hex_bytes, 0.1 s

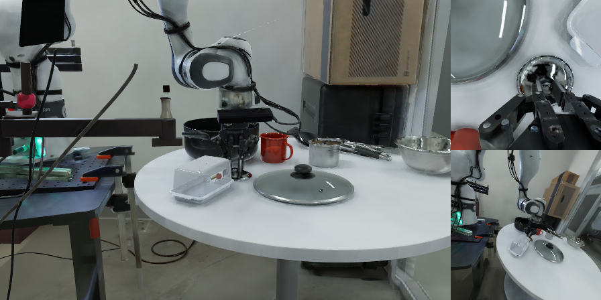R 25 321 1068, 0 100 0, -99 0 -15, 18. Camera 346, 0 25 97, 100 0 0

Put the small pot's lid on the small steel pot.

7F28046DA800800800FFE
